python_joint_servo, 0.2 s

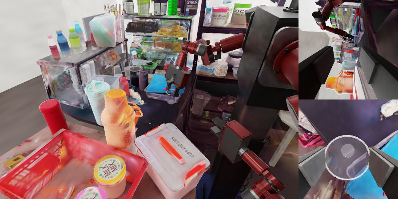R joints 156 -91 14 82 56 -86 -150, 418 -118 120, 19 20 -96, 73 -69 0, 61. L joints -56 -45 154 -116 149 36 -52, 182 162 157, 60 -80 1, -3 -4 -100, 43. Camera 307 770 675, 22 -79 -57, -96 -26 -1
right.servo_j([2.729, -1.580, 0.252, 1.433, 0.981, -1.504, -2.612])
right.gripper.move(0.061)
left.servo_j([-0.984, -0.790, 2.683, -2.026, 2.595, 0.620, -0.908])
left.gripper.move(0.043)

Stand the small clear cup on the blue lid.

right.servo_j([2.754, -1.597, 0.376, 1.488, 0.969, -1.643, -2.567])
right.gripper.move(0.058)
left.gripper.move(0.042)
